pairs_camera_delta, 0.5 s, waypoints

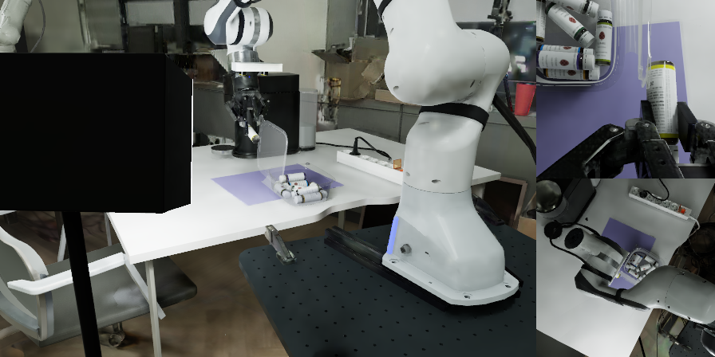R -49 -136 1242, 11 99 1, -92 11 -37, 23. Camera 444, 0 -95 -32

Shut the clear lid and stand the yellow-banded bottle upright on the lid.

position x=+90 y=+22 z=+32 rotation rx=+3.2 ry=-6.6 rz=+2.5 grip=-23
